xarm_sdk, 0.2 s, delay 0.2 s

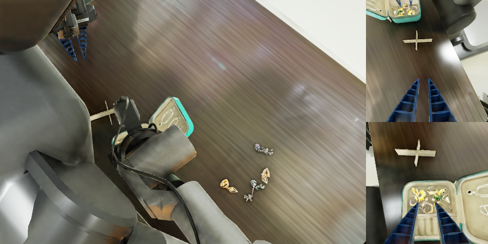R 202 27 31, 11 52 -85, 98 -21 0, 28. L 224 269 104, -18 -47 -86, -94 34 0, 15. Camera 32 -357 955, 28 35 -89, 78 -62 0
right.set_servo_cartesian([202.1, 26.5, 31.2, 179.9, -32.1, 77.7])
right.set_gripper_position(239)
left.set_servo_cartesian([223.9, 268.5, 103.8, 179.7, -30.2, -110.0])
left.set_gripper_position(127)

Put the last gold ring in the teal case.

right.set_servo_cartesian([201.7, 26.8, 39.5, 179.9, -32.1, 78.0])
right.set_gripper_position(206)
left.set_gripper_position(134)
